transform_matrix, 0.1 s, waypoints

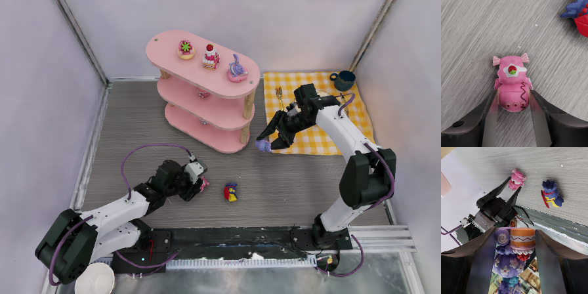R 289 -119 178, 8 67 -74, -49 -62 -62, 40. L 194 123 33, 46 -62 -63, -81 -59 0, 35. Camera -174 26 955, 50 0 -87, -1 -100 -1
right matrix: 0.869 -0.489 0.078 0.289 -0.408 -0.618 0.672 -0.119 -0.280 -0.615 -0.737 0.178; gripper: 0.040
left matrix: 0.374 -0.805 0.459 0.194 -0.511 -0.593 -0.623 0.123 0.774 -0.002 -0.633 0.033; gripper: 0.035

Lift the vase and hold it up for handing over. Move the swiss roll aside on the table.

right matrix: 0.813 -0.582 0.000 0.290 -0.376 -0.525 0.764 -0.118 -0.444 -0.621 -0.646 0.192; gripper: 0.000
left matrix: 0.384 -0.788 0.481 0.199 -0.509 -0.615 -0.602 0.126 0.771 -0.014 -0.637 0.033; gripper: 0.000
